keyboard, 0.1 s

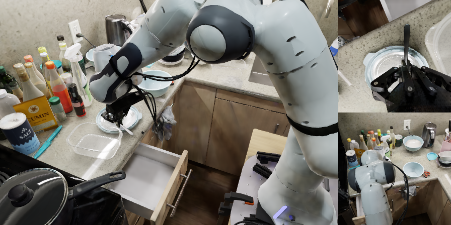R -211 656 699, 1 100 0, -73 1 -69, 9. Camera 674, 0 65 76, 100 0 0

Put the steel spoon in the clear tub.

> x9
